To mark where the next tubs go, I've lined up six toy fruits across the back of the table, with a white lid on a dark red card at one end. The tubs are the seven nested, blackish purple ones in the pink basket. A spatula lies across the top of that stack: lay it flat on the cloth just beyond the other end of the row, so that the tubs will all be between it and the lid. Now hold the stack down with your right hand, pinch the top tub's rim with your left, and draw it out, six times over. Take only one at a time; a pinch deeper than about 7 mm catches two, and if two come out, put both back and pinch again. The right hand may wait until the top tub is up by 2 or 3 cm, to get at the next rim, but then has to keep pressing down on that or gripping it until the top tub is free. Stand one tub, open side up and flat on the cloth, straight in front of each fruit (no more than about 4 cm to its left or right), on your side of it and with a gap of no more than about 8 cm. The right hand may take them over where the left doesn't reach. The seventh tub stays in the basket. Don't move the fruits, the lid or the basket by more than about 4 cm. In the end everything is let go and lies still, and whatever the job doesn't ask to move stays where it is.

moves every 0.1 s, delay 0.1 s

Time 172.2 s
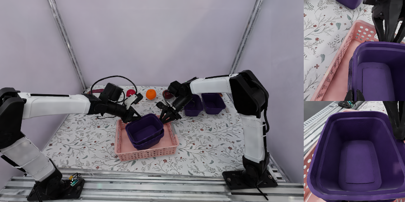C539 R509632366428554457450503587011 L485626372573564525547480414004

R498508500
R499511500 L500502499
R499512501 L500502499
R499511501 L500503499
R498509501 L500503499
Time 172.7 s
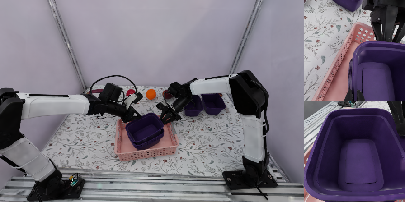C539 R510633366428554457450502587011 L485625372573563526547481414004

R498508500 L500503498
R498508500 L500502499
R499508500
R499508500
R499508500
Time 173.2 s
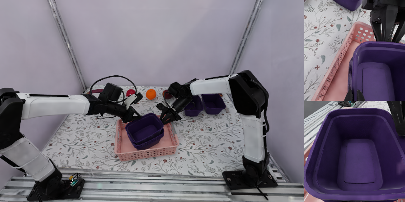C539 R509633366428554457449501586011 L485626372573563526547481414004

R499507500
R499507500
R499507500
R500507501
R500506501
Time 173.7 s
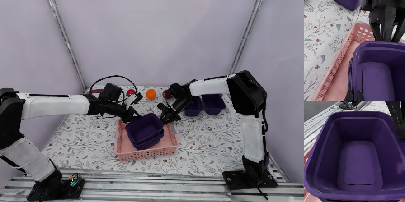C539 R509633366426551455448501586011 L485626372573564525547480414004

R500506501501500497500
R501506501501500497500
R501506501501501497500
R501506501501501497500
R501506501501501497500
R501506501501501497500
R501505501501500497500
R501505500
R501505500
R501504500
R501504500
R501504500
R501504500
R501504500
R501504500
R501504500
R501504500 L497491497499499501496
R501504500 L494481493498499502496
R501504500 L492472492497499504496
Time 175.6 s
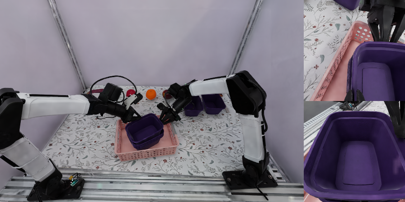C539 R509633366426550455448501586011 L485626372573564525547480414004

R501504500 L490463491497499504496
R502504500 L485459490497499505496
R502504500 L479461488497498506496
R502504501 L485475487497506506496
R502504501 L493486487497514505496
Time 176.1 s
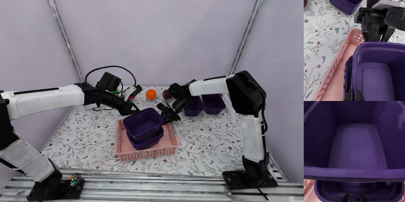C539 R509633366426550455448501585011 L483612370571567523547479414004

R502504501 L502495487498521504496
R502504501 L509501486497526504496
R504489502 L512506484496528504496
R506474503 L512505482496529503496
R506475503 L506503483496522502496
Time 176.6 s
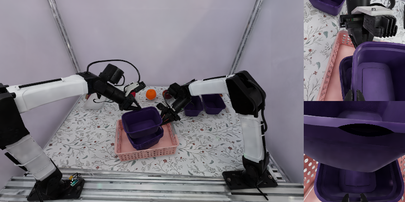C539 R509633367428553456448501586011 L488609369572569504523481405004

R515467507 L500502484497514501496
R524460510498500504500 L496503486496508501496
R521460508498500506500 L495502489496504501496
R521457503500503506500 L496501491496503501496
R518456491501505505500 L496501493496502501496
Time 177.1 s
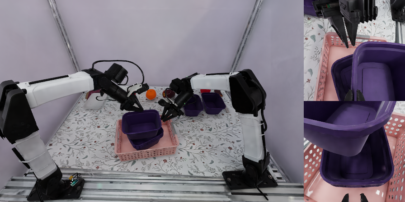C539 R515630371431559457449503586011 L489610367572569496512481403004

R512452479504508505500 L496501494497501501496
R508445473506510506500 L498500497
R502441471509512507507
R497444471509513507507
R496450471509514505510
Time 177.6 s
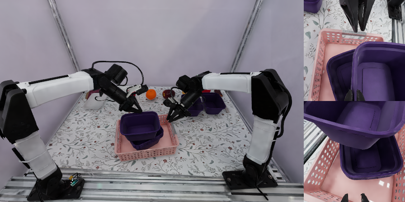C539 R519622361431565468457499590017 L488610365571570493511478403004

R497453471508516504506
R497453471509516504510
R498454472509516505506
R499457477507515505500
R500462482505514506507
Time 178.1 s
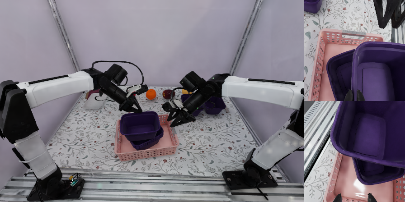C539 R519613348431572487470489595028 L488610365571570493511478403004

R500467486504512505507
R500471487503510506505
R500471487503508506500
R501471489502506507500
R501471489502505508500
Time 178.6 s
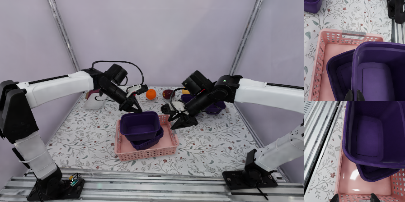C539 R519609344434575499480484597035 L488610365571570493511478403004

R501472489501504508500
R501471488501504508500
R501471487501503508500
R502473490500502508500
R502474492499501509500
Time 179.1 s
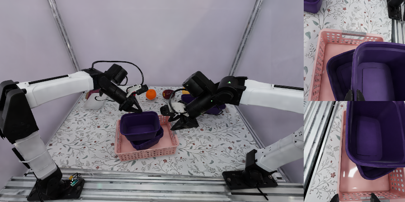C539 R519608342435576504484481597035 L488610365571570493511478403004

R502474494499500509500
R501474493499500510500
R501474493499499510500
R500474493499499510500
R500477493499498509500
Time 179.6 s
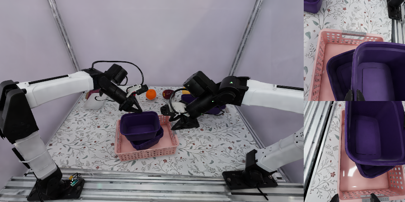C539 R520607342434575507487480597035 L488610365571570493511478403004

R498483493498498507500
R496491495498498504500
R496496498499498502500
R496497501
R496498502
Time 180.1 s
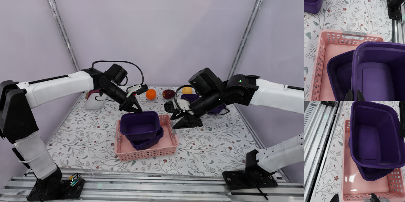C539 R520602339430571504486481597035 L488610365571570493511479403004

R497498503
R498500503
R499501503
R500501502
hold
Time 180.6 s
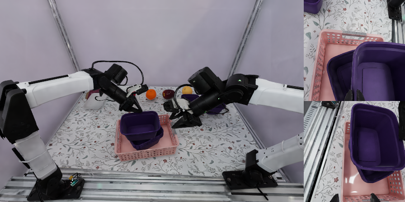C539 R519601339429571503486481597035 L488610365571570493511478403004

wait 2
R485500499
R471500497500500500500
R462501496
R457503493498501500500
R458502494498503500500
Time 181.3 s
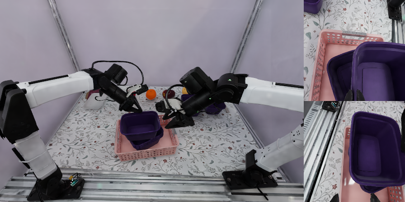C539 R510602339430571501483481597035 L488610365571570493511478403004

R462499496499504501500
R468505497499504501500
R476510498499504500500
R481512498499504500500
R485510498499503500500
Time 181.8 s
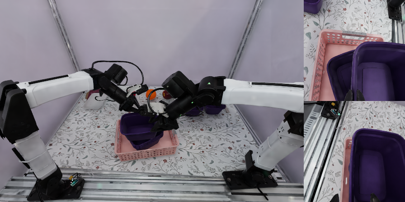C539 R498605337430571501483482597035 L488610365571570493511478403004

R489509498500503501500
R492508499500503501500
R495510499
R497515498
R498519497499502498500
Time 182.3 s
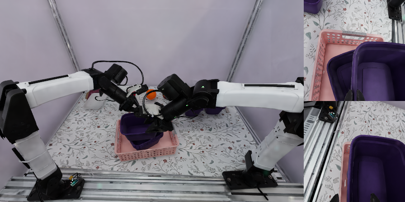C539 R494605338427569502484481597035 L488610365571570493511478403004

R498522497498502497500
R499520496498502497500
R500517497499502497500
R502514496499502497500
R502512496499502497500
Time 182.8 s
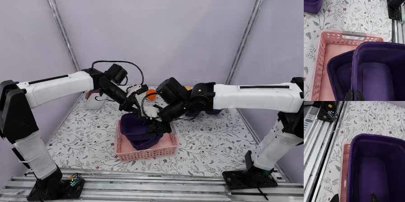C539 R493608338428569502484481597035 L488610365571570493511478403004

R503512497499502497500
R503513497499502497500
R503511497499502497500
R502507498
R500502500
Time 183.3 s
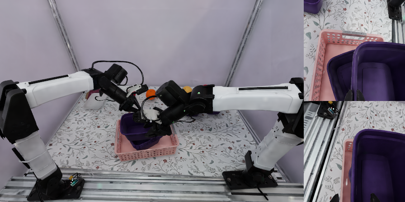C539 R493611337429571502485482597035 L488610365571570493512479403004

hold
hold
hold
hold
R500500500500500500465
R500500500500500500465
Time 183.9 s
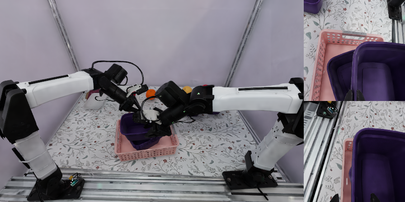C539 R493611337429571503486482597020 L488610365571570493512479403004

R500500500500500500480
R500500500500500500495
R500500499500500500495
R500500499500500500495
L500500500500500499524
L500500499500500499524
L500500499500500499521
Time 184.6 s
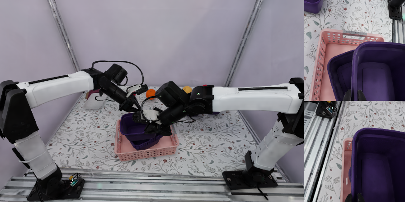C539 R494611337430571503486482597005 L488610366571570494512479403026

hold
L499501498
L499501498
L499501498
L497489497
L495476497
R507499510500508501495 L481474497
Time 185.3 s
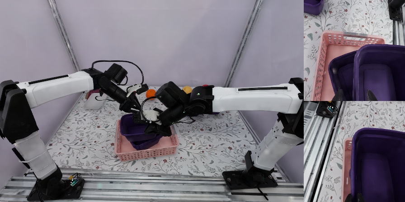C539 R494611337430571503486482597005 L488609366572570494512479403028

R514499520500516500495 L467474497
R520499529501524500495 L455483496
R522492534502528502495 L450487493
R524485540503531504495 L465494489498504502500
R524484544503532504495 L480501487497505502500
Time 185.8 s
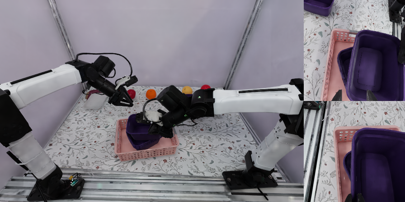C539 R499615342435574516506483598005 L475600368573568498515481403028

R524486547503533504495 L493505487496505502500
R524489548503533503495 L497505490497504502500
R524491550503534502495 L498504492497503501500
R523491552504534502495 L498504493497503501500
R522491554504534501495 L498503494497502501500
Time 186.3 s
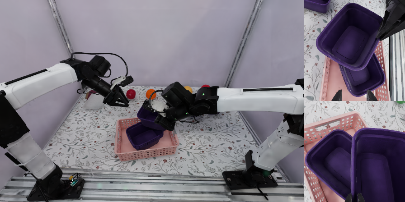C539 R506614357444572540540481590005 L473600366573569495512480403028

R519492555503534501495 L499503496
R516493557503534500495 L499502498
R516494557502533500495
R516494557502533500495
R517494557502533499495 L501501502
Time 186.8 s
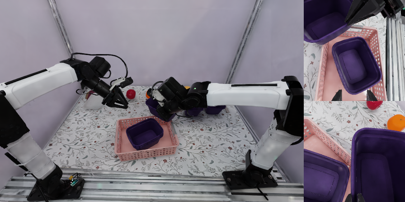C539 R509614375462572558570481569005 L473601365572569493511478403028

R516493543502525499495 L501501502
R516494542502525498495 L501501502
R518495543502525498495 L501501502
R515493539502522498495 L501501502
R518496544502524497495 L501501502
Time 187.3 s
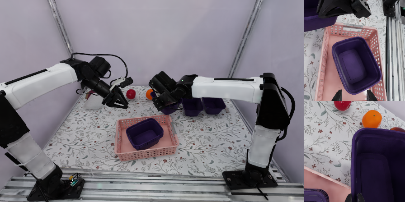C539 R509614391478571567586482547005 L473601365572569493511478403028

R521499544501526496495
R518496537501522497495 L501501502
R520503538501524496495
R523510536500525495495
R520520533501525496495
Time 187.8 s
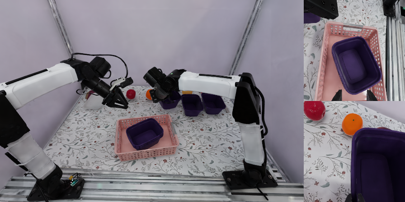C539 R510616404494571570595482525005 L473601365572569492511478403028

R520532529501523495495
R522540521500521494495
R518526516502516495495
R515518514503513497495
R515512512504511498495
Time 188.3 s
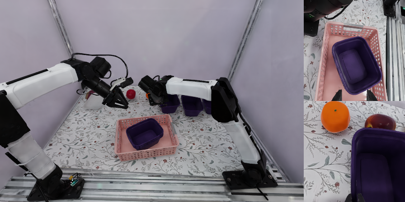C539 R511632411510573567598480507005 L473601365572569493511478403028

R514510512504510498495
R514513512504509497495
R514513511503508496495
R514511509503506496495
R515508508503505496495
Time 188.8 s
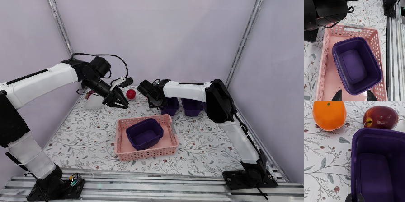C539 R511637412513573567598482501005 L473601365572569493511478403028

R515507508503505496495
R515506508503504496495
R514506508503504496495
R515508508503504495495
R514505508503504495495
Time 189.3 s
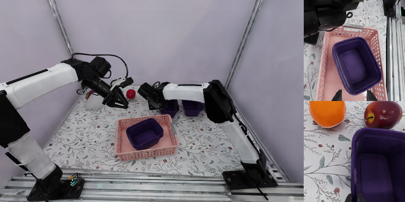C539 R511641412513573567598482501005 L473601365572569493511478403028

R514503508503504495495
R515503507502504495495
R515503506502504495495
R515503505501503495495
R515503505501503495495
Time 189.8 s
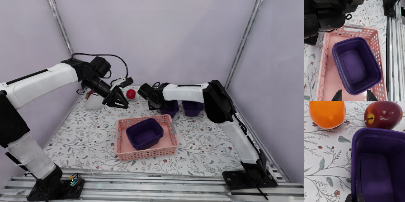C539 R511641413513572569598482500005 L473601365572569493511478403028

R514502504501503495495
R510501503500502496495
R506500501500501497495
R503500499
R501499498
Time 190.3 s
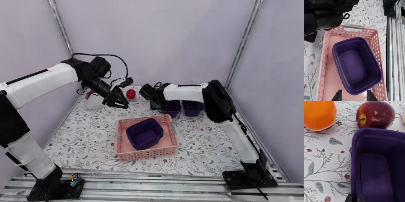C539 R515642414518570569598479497005 L473601365572569493511478403028

R500498498
R499498499
R499498499
R498498499
R498498500
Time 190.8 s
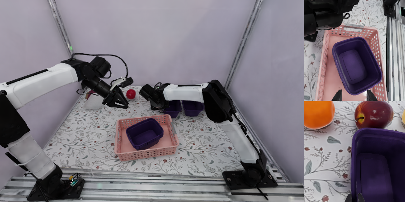C539 R515642414519571568597478497005 L473601365572569493511478403028

R498498500
R498498500
R498498500
R498498500500500500533
R498498500500500500533
R498498500500500500527
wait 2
R500502500
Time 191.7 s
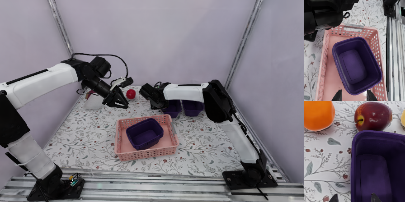C539 R515641414519570569597478496037 L473601365572569493511478403028

R500495500
R500488500
R499476498
R499467496
R500462492
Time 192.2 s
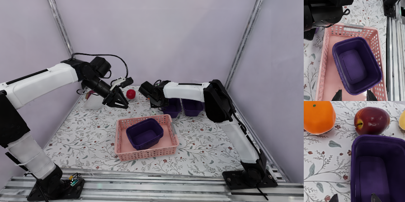C539 R514635415518570569598478496037 L473601365572569493511478403028

R501459489
R503472485499495500500
R504484483499490501500
R506495481498483502500
R500487484500478506500
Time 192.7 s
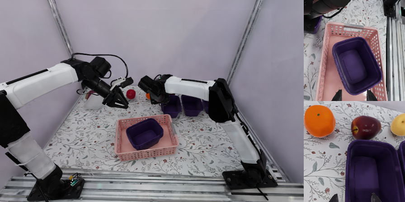C539 R517631410519572567596473502037 L473601365572569493511478403028

R492477486501473512500
R487473487502470515500
R487476488502468515500
R488480489501467514500
R487483488501467514500
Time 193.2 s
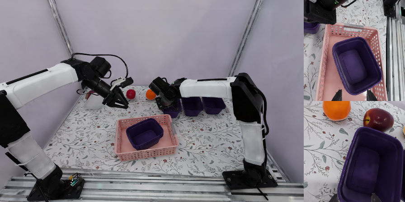C539 R520629402494574567593479531037 L473601365572569493511478403028

R486484486501466514500
R486483483501465514500
R486482482502464514500
R486480482502464514500
R486481480502464514500
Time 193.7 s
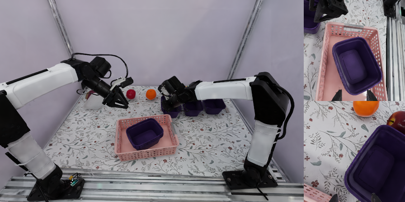C539 R521630397470576558581488558037 L473601365572569493511478403028

R486481479502463514500
R487482477502463514500
R487482477502463514494
R487482476503463515494
R488482474503462515492 L504509502500495500500
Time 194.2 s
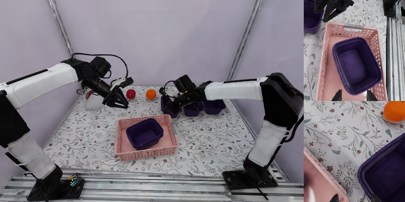C539 R520630392445574539555497583031 L473601365572569493511478403028

R489482472502462515495 L508518505501490501500
R490481472502462515493 L512528508501485501500
R491482470502462514495 L513532508501482501500
R492485468501462514493 L515529512503479500500
R493486468500462513495 L516526516505477499500
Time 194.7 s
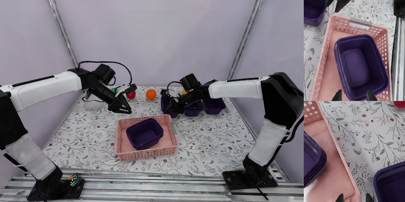C539 R520629386429568516523501597022 L477612366570572500525475407028

R493488469499462513493 L518528518506475499500
R495490469498462513495 L519530519506473498500
R496492469497464513493 L519530519506479498500
R497492470496467513500 L518527519506485497500
R497491472496472512500 L515521518506490497500
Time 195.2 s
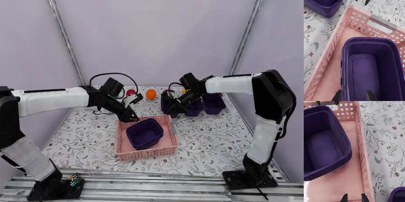C539 R518629381424564488486501599012 L483625369567573517546478414028

R498491473496473512500 L508523514504494498500
R498490474495473513500 L502524509502496499500
R496494476495476512500 L499518506502497500500
R495497476494481511500 L498515505
R496498476494486509500 L498512503
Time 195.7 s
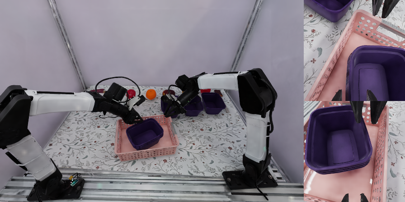C539 R517631377427561468460500592012 L486630372567571521549479415028

R494494478494489509500 L497512502
R491492482495491510500 L496513501
R490492483495492510500 L495514501
R489494483494493509500 L495515501
R490493484494493509500 L495515500
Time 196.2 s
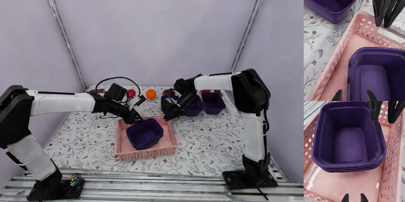C539 R517634374430561463454501589012 L486630372568570522549479415028

R491491486494494509500 L496514500
R492489487494496509500 L496513500
R494487488494497509500 L496511500
R494486489494497509500 L496511500
R494486489494497509500 L496511500
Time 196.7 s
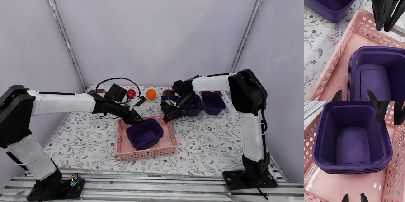C539 R516635373431561461451500587012 L486631372568570522549479415028

R494486489494497509500 L496510500
R494487490494498508500 L498506501
R495489491495498506500 L499502502
R496492494496499505500
R498494496497500503500
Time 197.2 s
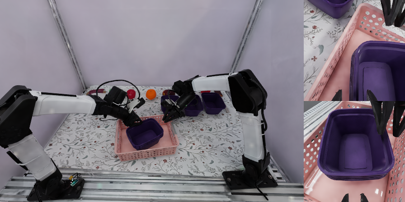C539 R515633371429555457449501586012 L485634372567571523550480416028

R499496498
hold
hold
hold
hold
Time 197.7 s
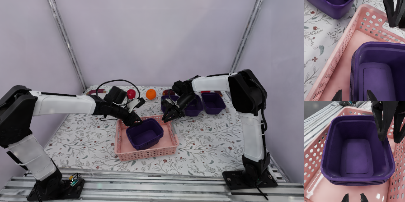C539 R514632370427553456448501586012 L485634372567571523550480416028

L500500499500500500472
L500500499500500500472
L500500500500500500485
hold
R500499502
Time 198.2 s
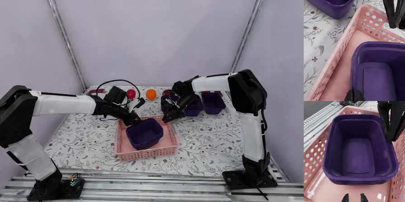C539 R515632370428553455449502586012 L485634372567571523550480416004

R500499502
L500492499500500499496
L500484499501500498496
L500480499502500496496
L499477499504500493496
L499477499505500491496
L498477499506500490496
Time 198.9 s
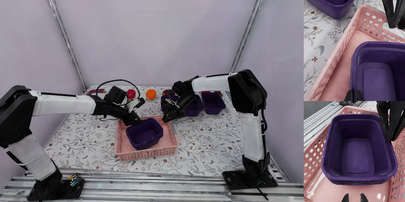C539 R514632370427553456449502586012 L485634372567571523550480416004

L500478500505501491496
L501479500504501492496
L502481500503502494496
L502481499503502494496
L503481500503502495496
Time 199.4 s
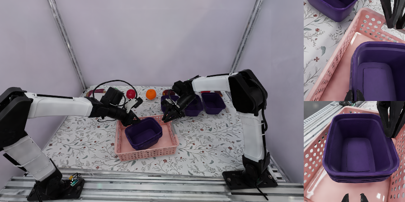C539 R515632370428553456449502586012 L484633372569568525550480416004

L503481500503501495496
L503481500503501495496
L503481500503501495496
L503482500503501495496
L502486500503501496496
L502493500
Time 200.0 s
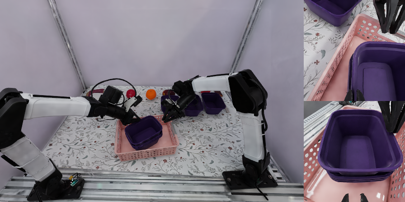C539 R515632370428553456449501586012 L484628372572564526548480415004

hold
L500502500
L499503500
L499503500
L499503500
L499503500
L499503500
L500503500
L500502500
hold
R489499495 L498502499
R480499491 L496502498
